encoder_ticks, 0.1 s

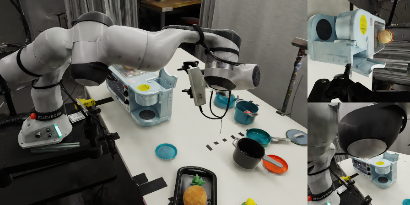R joints 110 -60 -125 -72 7 72 -28, 529 -171 307, -27 87 -42, -6 42 91, 88. Camera 54 -949 805, 34 76 -56, 91 -41 0
3304,1371,629,1228,2123,2865,1732,88

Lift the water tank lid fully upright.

3312,1364,627,1243,2126,2859,1739,88
